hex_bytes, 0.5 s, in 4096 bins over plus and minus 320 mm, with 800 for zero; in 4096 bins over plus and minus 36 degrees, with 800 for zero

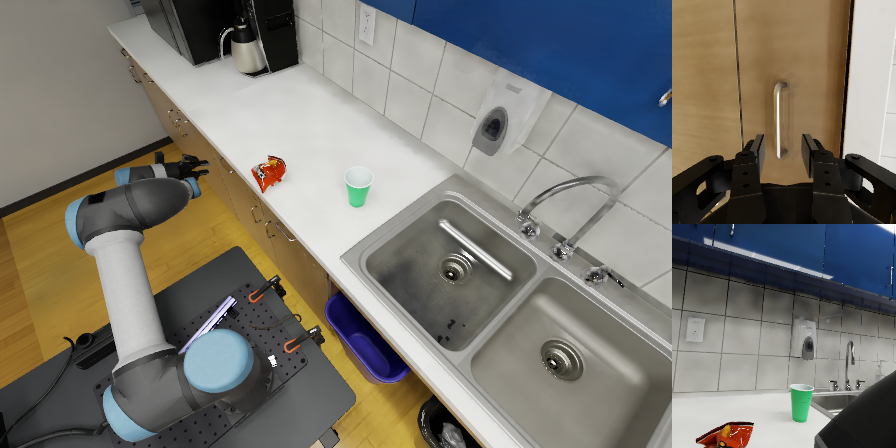R -527 932 954, 71 39 59, 30 -92 25, 33. Camera 1036, 0 81 59, 100 0 0

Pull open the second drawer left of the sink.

7FD7EC92A80E8037FDC3E
